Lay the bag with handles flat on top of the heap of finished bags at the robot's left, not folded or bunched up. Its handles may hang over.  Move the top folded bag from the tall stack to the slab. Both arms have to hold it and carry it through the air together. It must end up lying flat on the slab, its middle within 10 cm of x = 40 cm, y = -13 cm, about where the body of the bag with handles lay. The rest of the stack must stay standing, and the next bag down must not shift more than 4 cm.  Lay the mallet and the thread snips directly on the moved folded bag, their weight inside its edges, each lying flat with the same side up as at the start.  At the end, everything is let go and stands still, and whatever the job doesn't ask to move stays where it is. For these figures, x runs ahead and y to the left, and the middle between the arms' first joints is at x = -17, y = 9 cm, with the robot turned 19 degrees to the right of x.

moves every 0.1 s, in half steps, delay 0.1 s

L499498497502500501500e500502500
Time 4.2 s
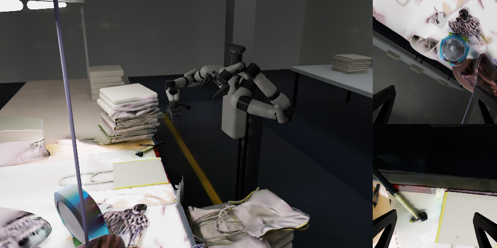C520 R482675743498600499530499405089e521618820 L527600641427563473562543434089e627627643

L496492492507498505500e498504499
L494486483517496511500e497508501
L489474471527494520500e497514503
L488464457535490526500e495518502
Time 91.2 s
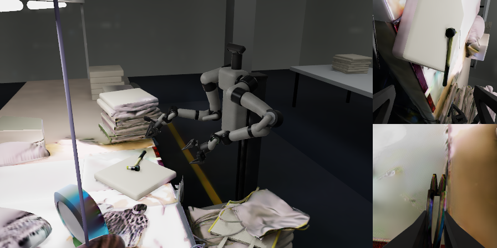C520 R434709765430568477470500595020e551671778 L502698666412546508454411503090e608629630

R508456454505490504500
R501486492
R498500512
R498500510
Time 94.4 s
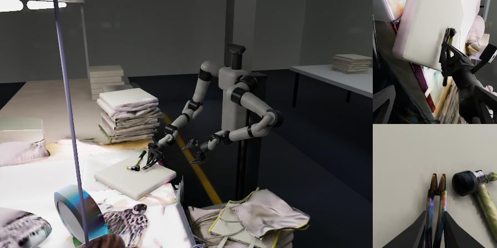C520 R448718674451567444416479550020e517654765 L502698666412546508454411503090e608629630

R503496492
R501498496
hold
hold
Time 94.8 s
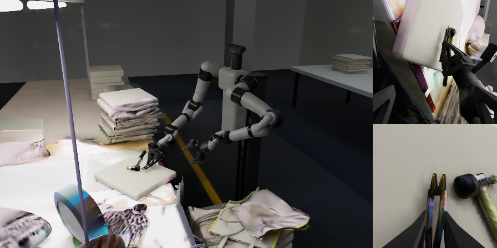C520 R448717673451567444415480549020e517654765 L502698666412546508454411503090e608629630

hold
R500512500
R500524500
R499532502
R499522502502500501524
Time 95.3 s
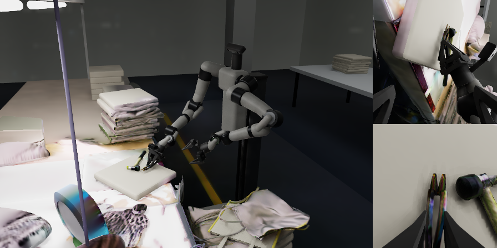C520 R448719672451566443415480549020e517654764 L502698666412546508454411503090e608629630

R499510504500500500524
R499502504500500500516
R498504506
R500506506
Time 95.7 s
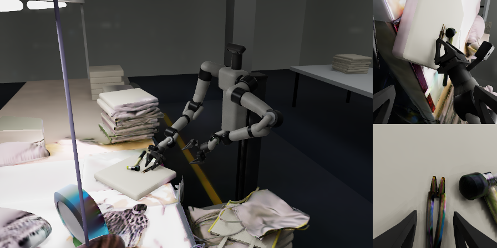C520 R448720672451566443415480549042e517654763 L502698666412546508454411503090e608629630

R500504506
R501504504
R502462505503500499508
R504418506500500500508
R509390522499500502505
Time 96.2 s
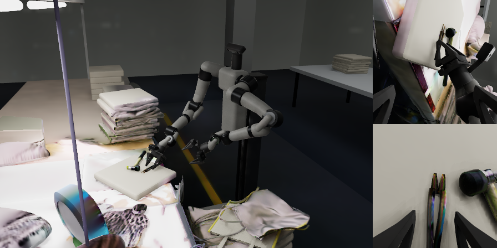C520 R449717673452567443415481549047e517654765 L502698666412546508454411503090e608629630

R515394546e505496572
R512450543e512504549
R507498522
R507516509
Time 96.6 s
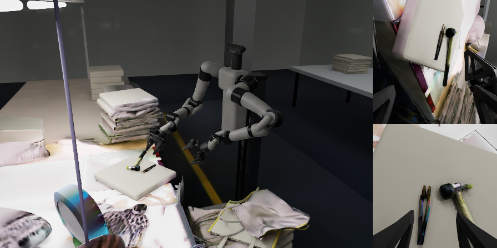C520 R450698677450565443416479550049e517653775 L502698666412546508454411503090e608629630

R505510504
R504506501
R504504501
hold
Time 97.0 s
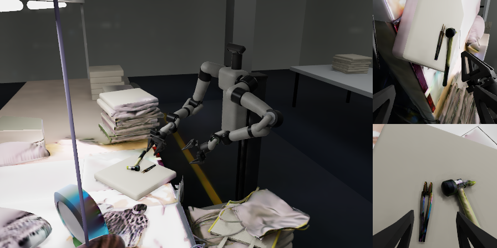C520 R451700678451566443415480549049e517653775 L502698666412546508454411503090e608629630

hold
hold
hold
hold
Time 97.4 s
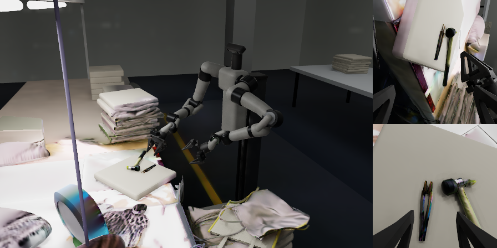C520 R451700678451566443415480549049e517653775 L502698666412546508454411503090e608629630

hold
hold
hold
hold
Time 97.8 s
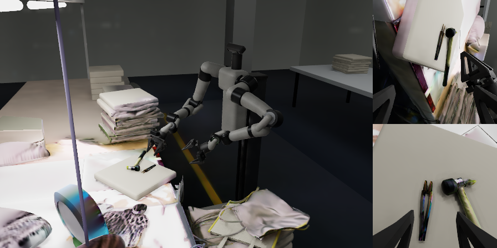C520 R451700678451566443415480549049e517653775 L502698666412546508454411503090e608629630

hold
hold
hold
hold
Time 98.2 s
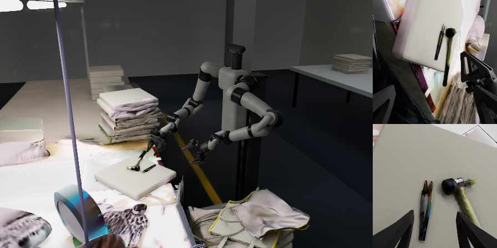C520 R451700678451566443415480549049e517653775 L502698666412546508454411503090e608629630

done
